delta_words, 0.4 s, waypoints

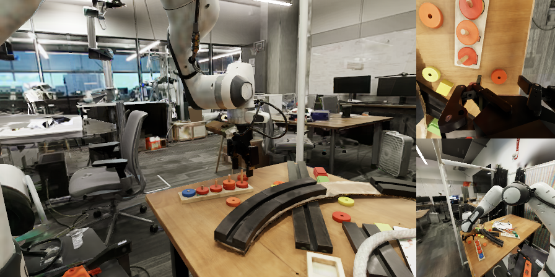R 104 279 753, 0 100 0, -44 0 90, 76. Camera 305, -1 21 98, 100 3 0

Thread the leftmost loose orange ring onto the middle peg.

R down 10 away 1 cw 1 close 8
